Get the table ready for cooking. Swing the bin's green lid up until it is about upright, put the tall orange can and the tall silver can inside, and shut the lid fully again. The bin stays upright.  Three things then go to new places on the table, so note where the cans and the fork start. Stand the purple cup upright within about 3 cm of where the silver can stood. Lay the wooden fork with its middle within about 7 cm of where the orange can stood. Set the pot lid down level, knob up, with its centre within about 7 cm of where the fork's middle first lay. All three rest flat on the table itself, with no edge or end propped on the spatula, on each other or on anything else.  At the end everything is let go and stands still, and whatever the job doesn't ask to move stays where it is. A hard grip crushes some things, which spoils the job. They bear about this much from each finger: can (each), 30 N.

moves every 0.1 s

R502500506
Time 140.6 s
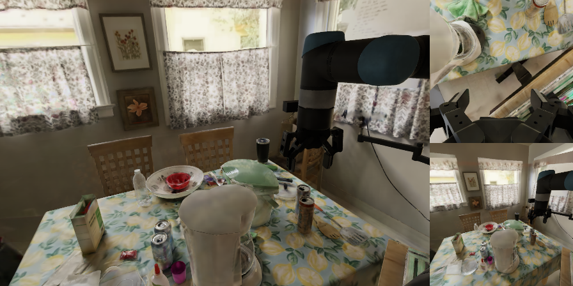C521 R553571374499600499599501511085

R504500512
R509500530
R515500546500499501500
R521500567499497503500
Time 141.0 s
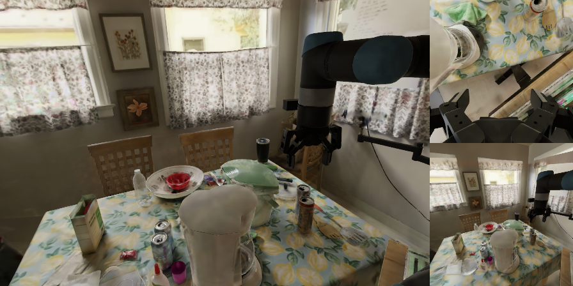C521 R555571380499600500599502511085

R527500584499495505500
R530500596498492507500
R533500603498490509500
R535500607498490510500
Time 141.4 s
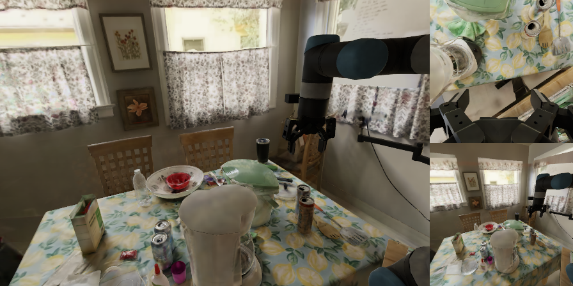C521 R561571401493600498598507517085

R536500609498489510500
R534500604499491509500
R533500599499492508500
R529500586499494506500
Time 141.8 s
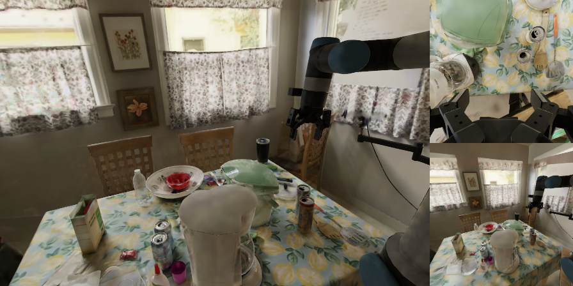C521 R570570426486599496596514524085

R525501575499496504500
R519501556499497503500
R514501542
R509502526
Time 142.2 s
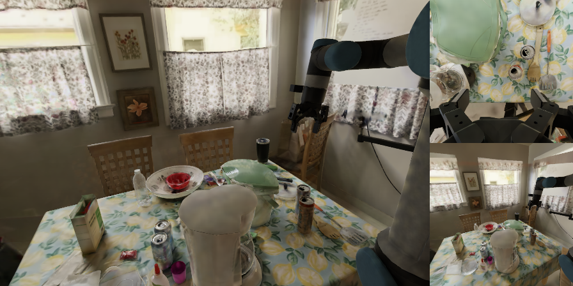C521 R575570441483599495595517527085

R505502515
R503502507
R501501503
hold
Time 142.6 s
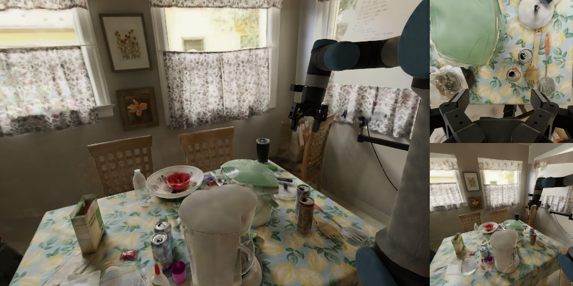C521 R576570444483598495595518527085

hold
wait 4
R499505503
R497511506500500502500
R493526516498501508500
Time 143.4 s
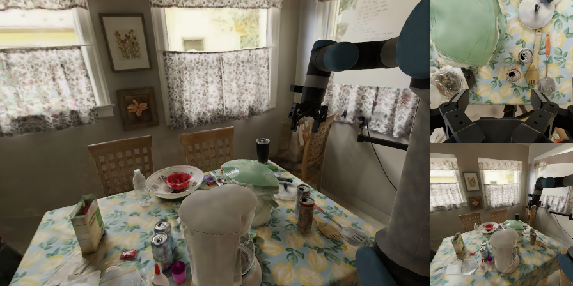C521 R576571445482598495594518527085

R490540525496501515500
R486558538492501527500
R483571548489501537500
R479579556486501546500
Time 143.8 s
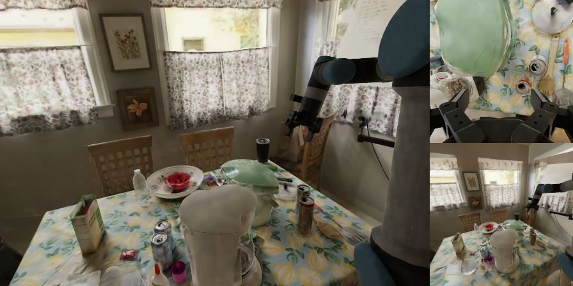C521 R573583453464593489589538525085

R476583560485501553500
R472581557485501551500
R468577553487502548500
R469568543490502538500
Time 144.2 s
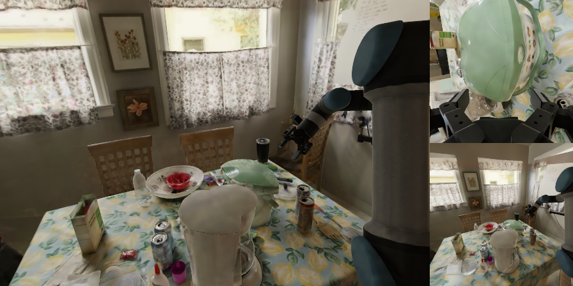C521 R566603466429568479565573518085

R470560534492502529500
R476546524495501519500
R481535516497501512500
R487522509498500506500
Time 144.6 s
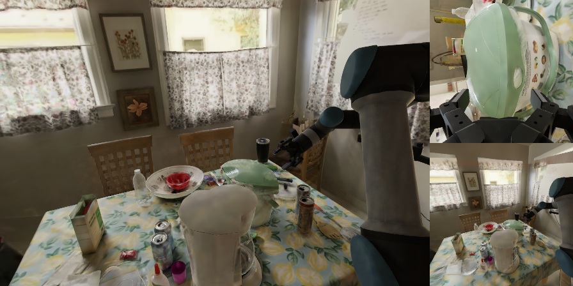C521 R560615473417552478550586514085

R491513505499500503500
R495507502
R497504501
R498502500
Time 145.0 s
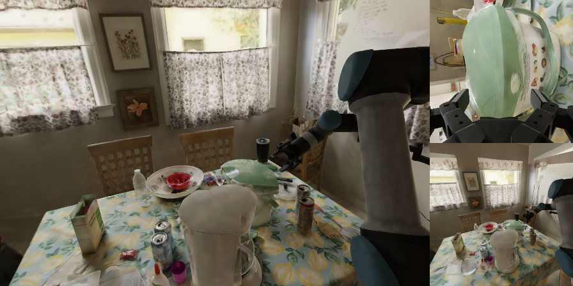C521 R559617474416550477548587513085

R498501500
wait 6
R496505499
R491509497
R482517494
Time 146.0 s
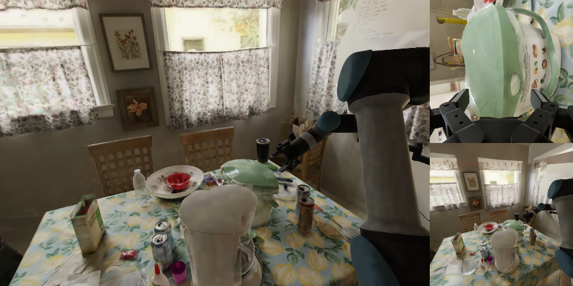C521 R558618474417550477548586514085

R473524491
R469525489
R467524488
R470517489
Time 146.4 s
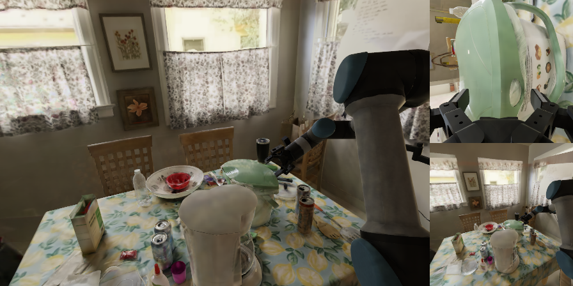C521 R551623472417550478548586514085

R474510490
R481496493500500498500
R488483495500500497500
R493466496501500494500
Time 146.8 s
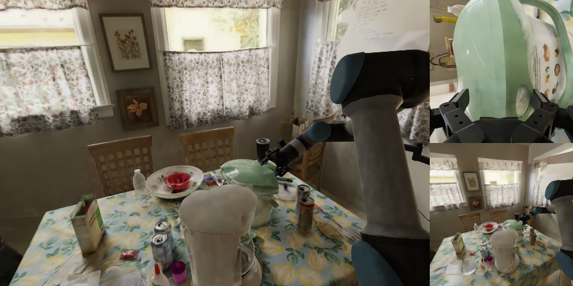C521 R546624471417551477549586514085

R496453497502500492500
R494438497503500490500
R492427496504500488500
R483416494504500487500
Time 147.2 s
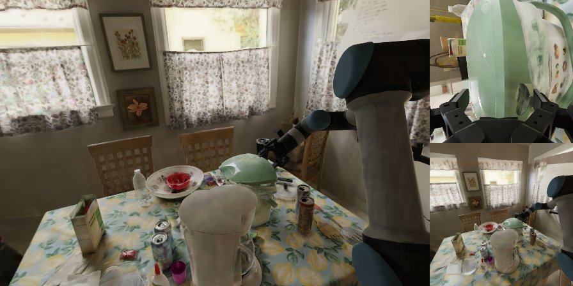C521 R544611470421558478556582515085

R476409492505500485500
R463407488505500484500
R454407485505500483500
R443413482505500484500
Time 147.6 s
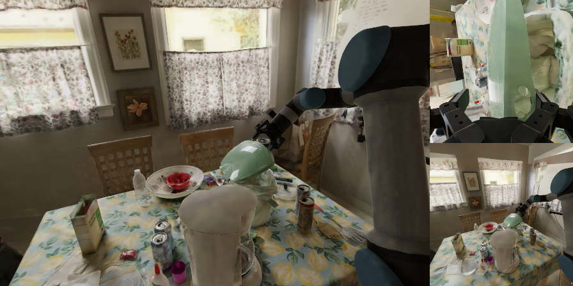C521 R536590468430568480566573518085

R436420480505500484500
R434433479505500485500
R434443479505500486500
R436455479505500488500
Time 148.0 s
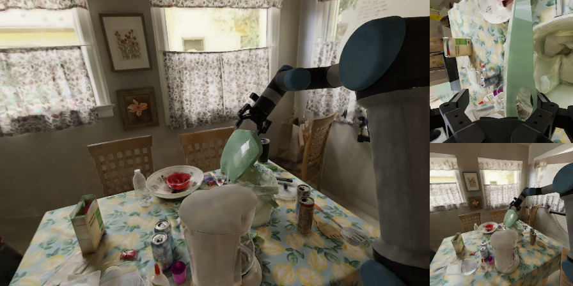C521 R521574464439577482575564520085

R439463480504500489500
R444471482504500490500
R448477483503500491500
R454484486503500492500
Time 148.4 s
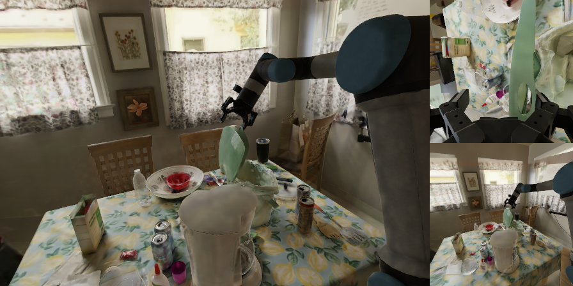C521 R507567460446583484580556522085

R459489487503500493500
R466492490502500495500
R472494492502501496500
R481496495501501497500
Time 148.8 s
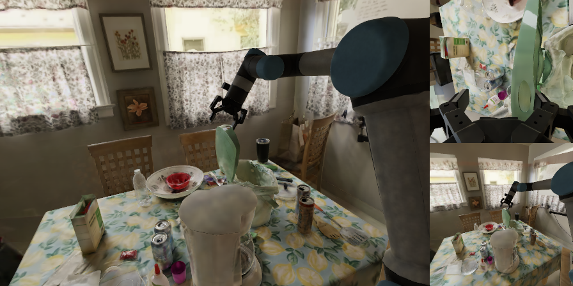C521 R498565457450585486582552523085

R488498497
R494499498
R498500499
R499500500
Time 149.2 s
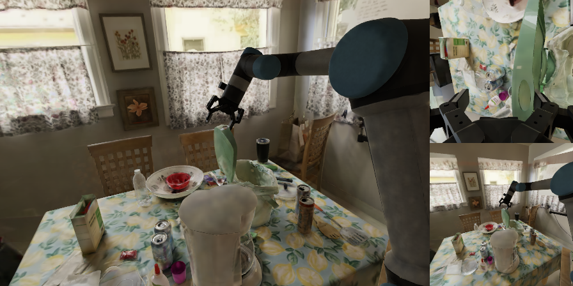C521 R496564456451586487583551523085

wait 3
R507499501
R514498502
R533496502500500500489
R552494502500500500489
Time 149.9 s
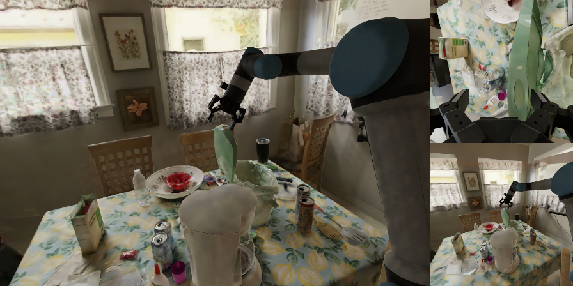C521 R499564457451586487583551523085

R575498499500500500489
R592503496
R600518488
R603531481
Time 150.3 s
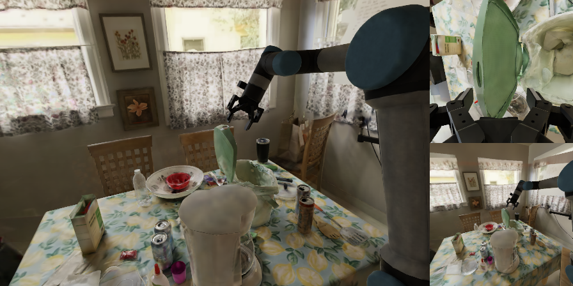C521 R518565457451586487583550523074

R599547474500500498500
R594559469501500496500
R589568466503500491500
R586574464504500486500
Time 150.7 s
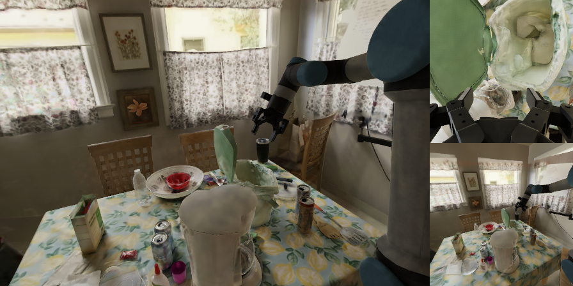C521 R541578450454588487585547523074

R583579464506500480500
R581582464507500476500
R578585464508500473500
R575587465509500471500
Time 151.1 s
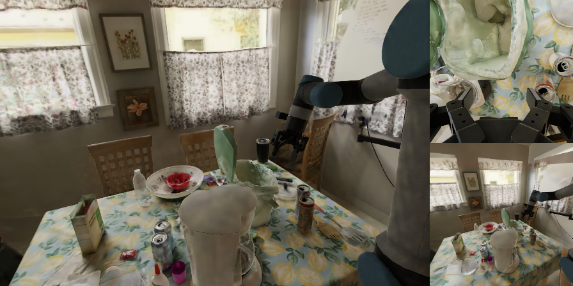C521 R560598442472596492592529525074

R568586468508500473500
R562585470507500475500
R549577476506500480500
R539570480504500485500
